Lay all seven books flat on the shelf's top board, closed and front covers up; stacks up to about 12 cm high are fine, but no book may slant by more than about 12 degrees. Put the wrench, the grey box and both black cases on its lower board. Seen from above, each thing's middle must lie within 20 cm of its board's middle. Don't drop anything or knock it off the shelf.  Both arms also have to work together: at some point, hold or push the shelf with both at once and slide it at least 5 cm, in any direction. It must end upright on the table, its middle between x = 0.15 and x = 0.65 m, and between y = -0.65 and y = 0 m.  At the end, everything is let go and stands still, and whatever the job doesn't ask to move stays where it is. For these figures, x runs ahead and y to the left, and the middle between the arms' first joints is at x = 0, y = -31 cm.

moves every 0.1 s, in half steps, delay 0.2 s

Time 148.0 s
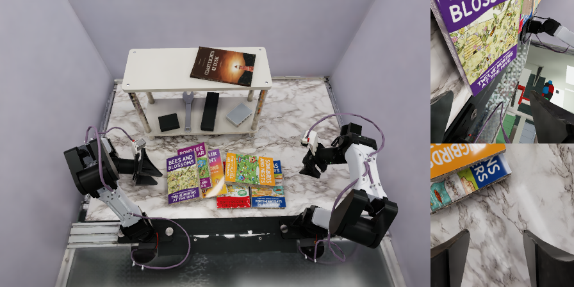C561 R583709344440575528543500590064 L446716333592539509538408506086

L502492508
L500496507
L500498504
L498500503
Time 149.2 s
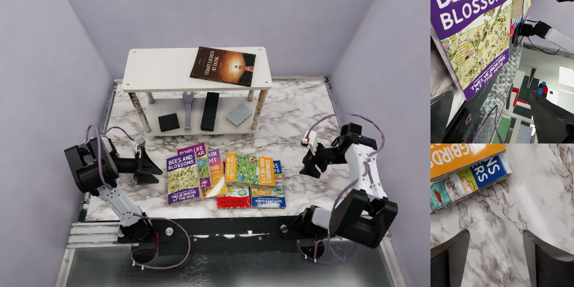C561 R583709344440575528543500590064 L447715334593534512534406506086

L518524502499498502500
L527536503
L532544502500494500500
L534544503501492498500
L533544507504490498500
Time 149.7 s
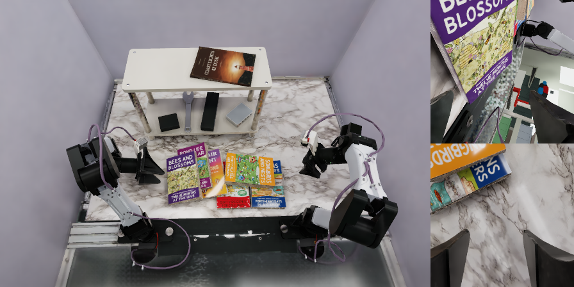C561 R583709344440575528543500590064 L449717335593536510535407507086

L529532511506492499500
L527520510506492499500
L527506513506494499500
L531496510507494497500
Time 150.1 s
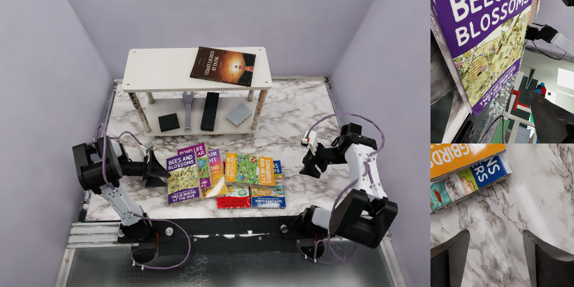C561 R583709344440575528543500590064 L453723334593536511535407509086

L534490510507494497500
L535490508505494496500
L538488508503494495500
L540486509503494492500
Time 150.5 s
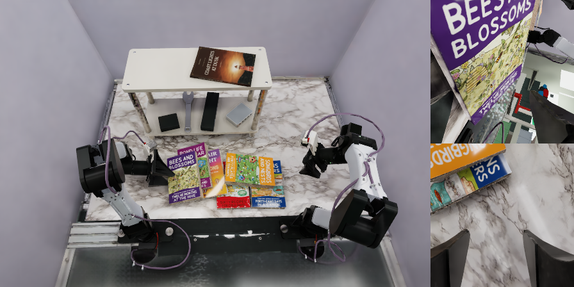C561 R583709344440575528543500590064 L457723335592538512537408509087

L531496508504494490500
L519506507505494489500
L508514505505494489500
L505522503506496490500
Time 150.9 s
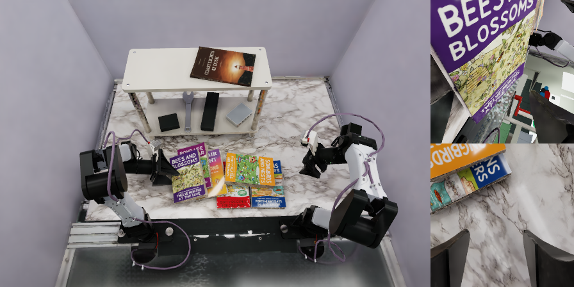C561 R583709344440575528543500590064 L461722336591540512539408510087

L515518502505498492500
L525516502504498490500
L534508503504498493500
L539504506504498493500
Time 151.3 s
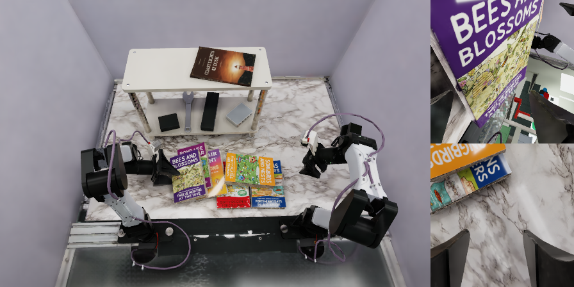C561 R583709344440575528543500590064 L461724337591538513537408509087

L538500510506498494500
L536494514509496494500
L526490512509496494460
L515484510509496494460
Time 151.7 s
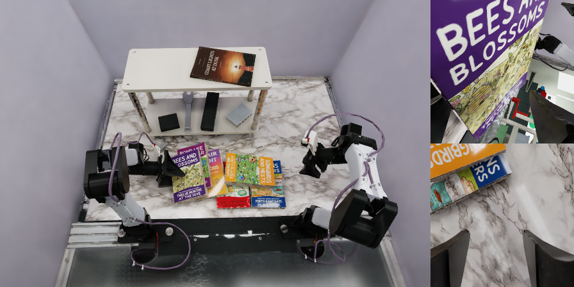C561 R583709344440575528543500590064 L467726336592538511537408511087

L508484510509496494460
L507484507510498492460
L507486504512500493460
L505490503510500495465
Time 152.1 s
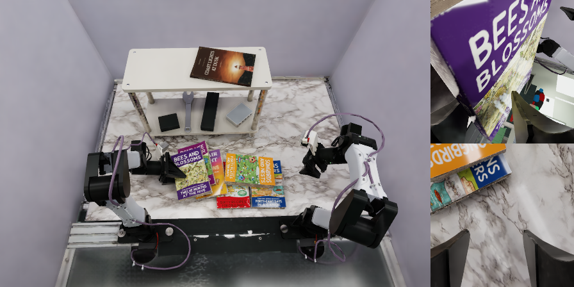C561 R583709344440575528543500590064 L468725337591539513537408513041

L508484503512502496466
L508476503511502498467
L510442504511502498467
L509414501509502496490
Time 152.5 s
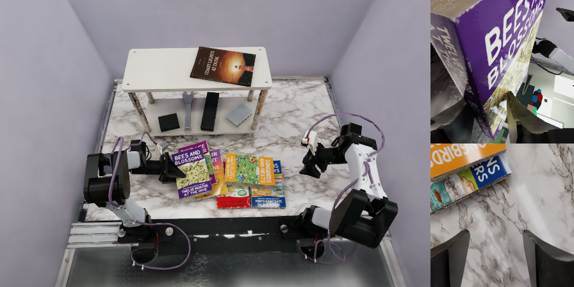C561 R583709344440575528543500590064 L469724337592538514536408513034

L509390501507502497469
L508380503507502497473
L504390500501502503481
L505384496494500498482
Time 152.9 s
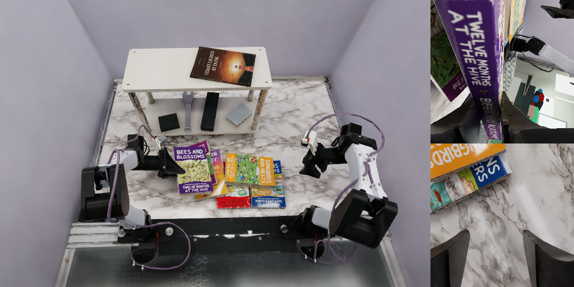C561 R583709344440575528543500590064 L470712338592535516535406508020

L505414496493500496482
L504446493495500497490
L504476493493500496490
L504484498
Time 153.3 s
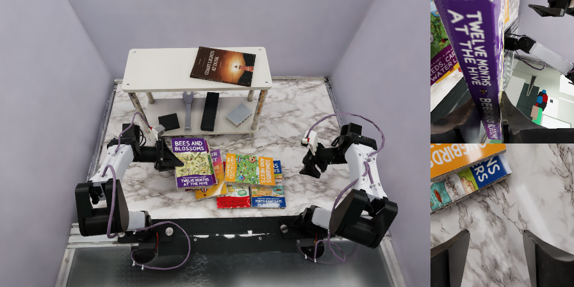C561 R583709344440575528543500590064 L470698339591537516537407507020

L503484502
L502484504
L503486507505502496490
L503486507505502496490
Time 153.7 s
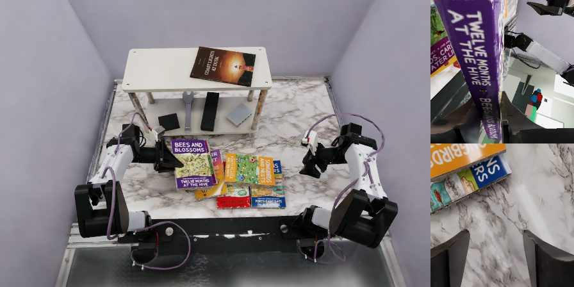C561 R583709344440575528543500590064 L470697337592538514536407511020

L502490504505502496490
L502494501
L501496498
hold
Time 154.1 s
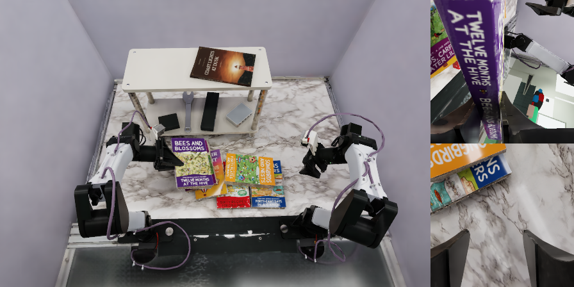C561 R583709344440575528543500590064 L470696338592538515536407510020

hold
hold
hold
hold
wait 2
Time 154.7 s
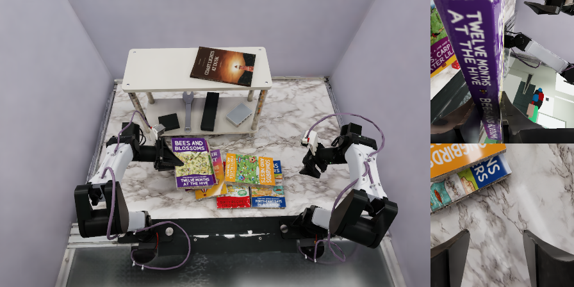C561 R583709344440575528543500590064 L470695338592536514535407509020

hold
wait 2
L508456503505492508490
L514408504509482515490
L520366498514472519490
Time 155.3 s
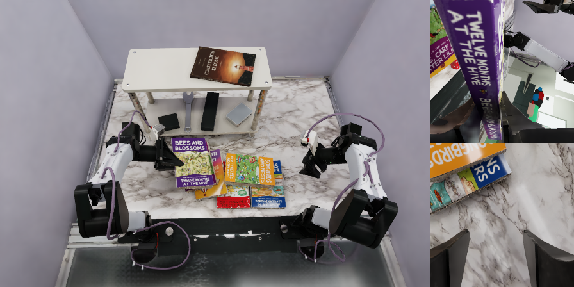C561 R583709344440575528543500590064 L470695338592536514535407508020

L524344496518466523490
L523354491512456519490
L520370491505450515490
L517376496500442507490
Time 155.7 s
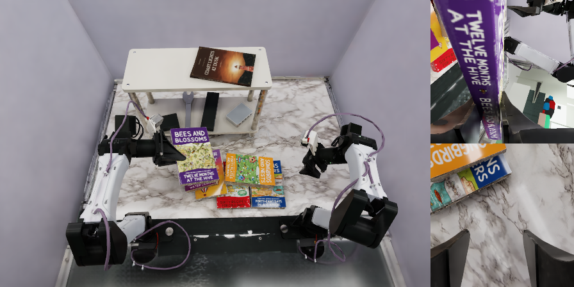C561 R583709344440575528543500590064 L475674335590537524538408499020

L514370504503436502490
L512362529508430495490
L510358551510424488490
L511366595511418483490
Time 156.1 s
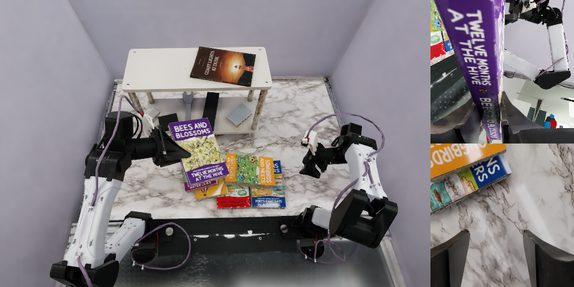C561 R583709344440575528543500590064 L481654328585538537540408501019

L513372629513412480490
L501400629516424482490
L500410638519426481490
L497418638522430481490
